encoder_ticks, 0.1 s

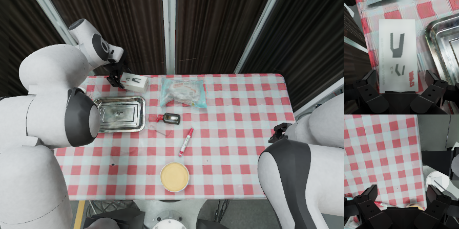R joints 0 -41 1 -153 0 111 46, 327 -250 317, -1 -2 -100, -100 1 1, 85. L joints 7 46 6 -86 -28 122 81, 675 321 49, -5 -35 -93, -99 13 1, 85. Camera 182 8 884, 38 7 -92, 15 -99 -1
2044,1581,2059,309,2043,3314,2570,85,2125,2576,2114,1066,1724,3433,2970,85

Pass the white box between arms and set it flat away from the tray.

2044,1581,2059,309,2043,3314,2570,85,2115,2598,2115,1077,1722,3459,2950,85
